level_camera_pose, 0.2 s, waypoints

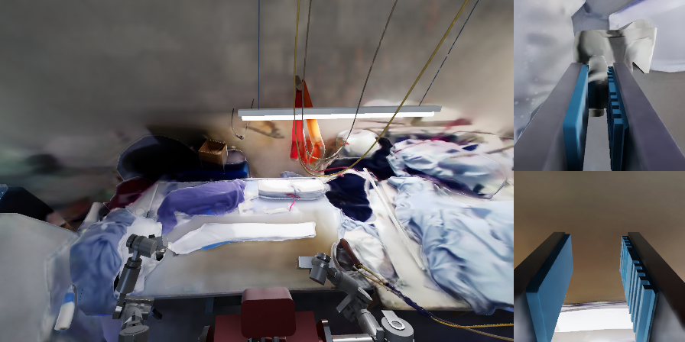R 251 1127 448, 0 96 27, -100 0 1, 26. L -499 1084 525, -7 93 36, 97 -3 25, 9. Camera 1249, 0 71 70, 100 0 0
R563782362500596527400500501026 L375771381493593536597497525009

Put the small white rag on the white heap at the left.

R563782362500596527400500502026 L358770384490593536596499529000
